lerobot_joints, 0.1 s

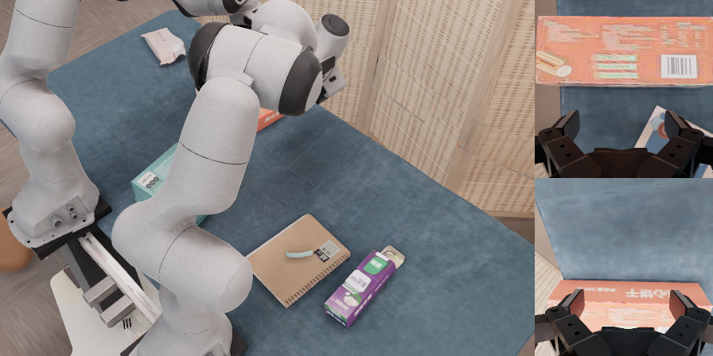R joints 13 35 11 -105 19 147 55, 617 49 91, 4 32 -95, -100 7 -1, 85. L joints 1 32 2 -106 -27 133 72, 631 224 90, -2 -31 -95, -100 8 0, 85. Camera -227 -674 1131, 44 44 -78, 71 -70 1
{"right_j1.pos": 12.9, "right_j2.pos": 35.3, "right_j3.pos": 10.9, "right_j4.pos": -104.7, "right_j5.pos": 19.3, "right_j6.pos": 147.0, "right_j7.pos": 54.7, "right_grip.pos": 100, "left_j1.pos": 0.5, "left_j2.pos": 32.4, "left_j3.pos": 2.5, "left_j4.pos": -105.9, "left_j5.pos": -26.9, "left_j6.pos": 132.8, "left_j7.pos": 71.5, "left_grip.pos": 100}

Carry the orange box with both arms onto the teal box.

{"right_j1.pos": 12.5, "right_j2.pos": 36.4, "right_j3.pos": 11.5, "right_j4.pos": -103.6, "right_j5.pos": 20.7, "right_j6.pos": 146.8, "right_j7.pos": 54.6, "right_grip.pos": 100, "left_j1.pos": 1.3, "left_j2.pos": 33.1, "left_j3.pos": 1.7, "left_j4.pos": -104.9, "left_j5.pos": -28.1, "left_j6.pos": 131.5, "left_j7.pos": 72.8, "left_grip.pos": 100}
